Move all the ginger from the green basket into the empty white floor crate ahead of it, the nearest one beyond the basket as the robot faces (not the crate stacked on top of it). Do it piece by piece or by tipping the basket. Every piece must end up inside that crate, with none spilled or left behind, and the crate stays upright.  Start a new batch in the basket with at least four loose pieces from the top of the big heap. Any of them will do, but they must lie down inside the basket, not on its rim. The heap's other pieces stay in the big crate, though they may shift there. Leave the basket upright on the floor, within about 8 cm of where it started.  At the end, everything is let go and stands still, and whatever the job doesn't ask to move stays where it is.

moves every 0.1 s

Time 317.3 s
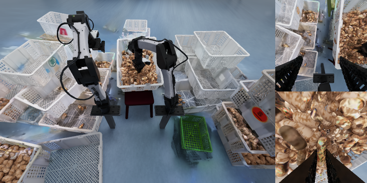C551 R500658425500600500548500413021 L431611419501589546600498502094

R501429504519500514500
R510427501519498514500
R518434498516497512500
R532456494509495506500
R541474490503493502500
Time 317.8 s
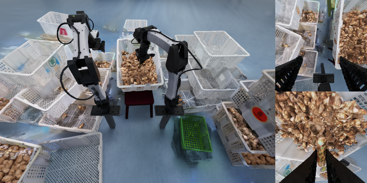C551 R505636425486597518550522416021 L431611419501589546600498502094

R546486486499491499500
R534494485498492498500
R533500482497491498500
R534504480496490498500
R541507477494489497500
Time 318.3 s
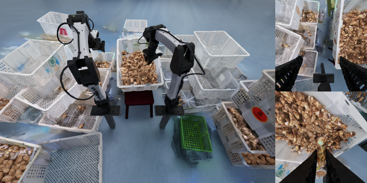C551 R517636422488598513557517419021 L431611419501589546600498502094

R534502482496492498500
R532503480496491499500
R533506478496490500500
R540509475494490500500
R531505479496492500500
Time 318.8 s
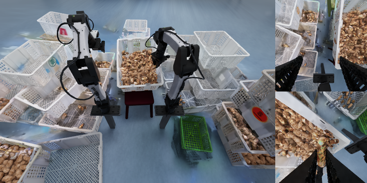C551 R534640417490600502564508423021 L431611419501589546600498502094

R529505479497491501500
R531507477497490501500
R537509474497490501500
R529505479498493501500
R527506479499492501500
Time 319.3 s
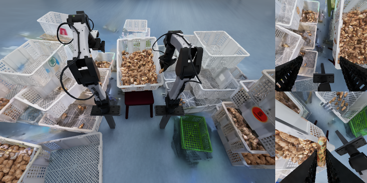C551 R547644411490599496569504428021 L431611419501589546600498502094

R530508479500491502500
R537512476500491502500
R528508482501493501500
R525509483503491501500
R528511484503491501500
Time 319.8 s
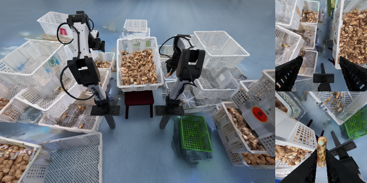C551 R559648404488599492574503433021 L431611419501589546600498502094

R535515481504492500500
R528511489505494500500
R526513490507492499500
R529516490507492498500
R535521485507493497500
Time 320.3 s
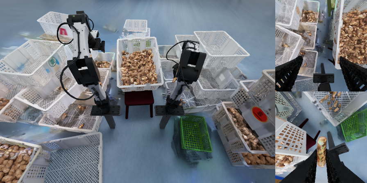C551 R569653398486599491577505436021 L431611419501589546600498502094

R528515490507494497500
R527516491507493496500
R529519489507493495500
R534524483506494495500
R528518487505495495500
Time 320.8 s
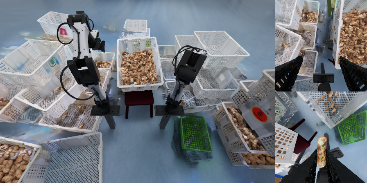C551 R580661392483598493578509438021 L431611419501589546600498502094

R527519488505494494500
R528522486505494494500
R530529479503495495500
R525523483503495495500
R524524484502494495500
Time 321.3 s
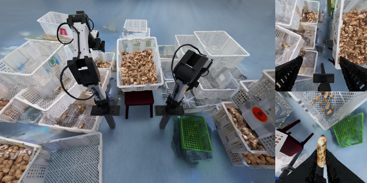C551 R589669384484599496580510441021 L431611419501589546600498502094

R524527481502494495500
R526532474501496496500
R521526480501496496500
R521526480502495495500
R521527478502494495500
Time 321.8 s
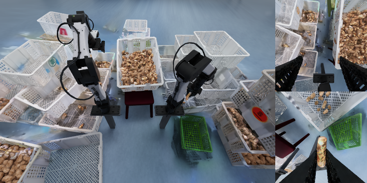C551 R596678376484599497581511443021 L431611419501589546600498502094

R521532471501496496500
R517526477500496496500
R517526478501495495500
R517527475502494495500
R518532468501495495500
